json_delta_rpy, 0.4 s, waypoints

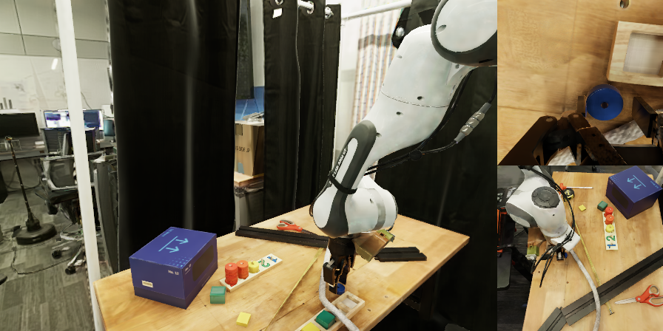R 449 -153 20, 0 0 -100, 1 100 0, 46. Camera 143 480 537, 70 -67 -24, -70 -71 -2

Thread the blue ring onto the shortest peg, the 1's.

{"arm": {"position": {"x": 2.5, "y": -2.8, "z": -6.5}, "rotation": {"roll": -0.1, "pitch": 0.1, "yaw": 1.0}}}
